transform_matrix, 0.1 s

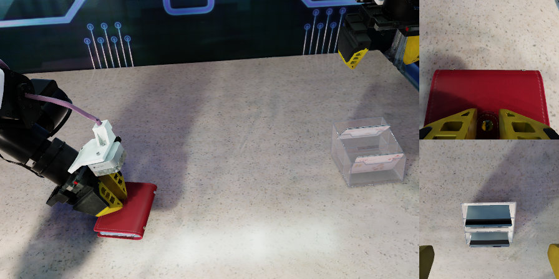R 388 -318 198, 13 0 -99, 3 -100 0, 95. L 242 136 59, -14 -68 -72, -99 17 3, 20. Camera -125 -4 495, 75 -3 -66, -7 -100 -4
right matrix: 0.991 0.035 0.133 0.388 0.035 -0.999 0.004 -0.318 0.133 0.000 -0.991 0.198; gripper: 0.095
left matrix: -0.097 -0.986 -0.139 0.242 -0.713 0.166 -0.681 0.136 0.694 0.032 -0.719 0.059; gripper: 0.020

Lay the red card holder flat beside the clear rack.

right gripper: 0.096
left matrix: -0.044 -0.997 -0.063 0.276 -0.714 0.075 -0.696 0.080 0.698 0.014 -0.716 0.060; gripper: 0.000
